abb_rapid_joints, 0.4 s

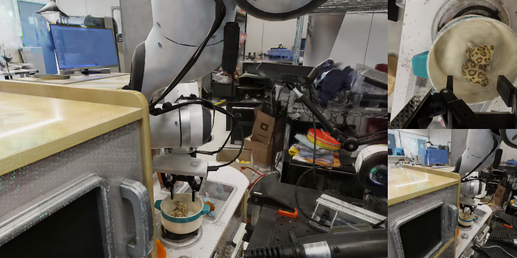R joints 31 64 -43 -108 69 148 16, 576 -165 94, 7 -11 -99, 94 34 3, 59. Camera 240 406 515, 44 -84 -31, -89 -46 0
MoveAbsJ [31.3,64.3,-42.7,-107.8,69.1,147.6,15.8], vmax, fine, tool0;
g_MoveTo 59.4;

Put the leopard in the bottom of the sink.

MoveAbsJ [28.4,67.9,-40.5,-103.5,71.1,147.5,15.0], vmax, fine, tool0;
g_MoveTo 58.9;
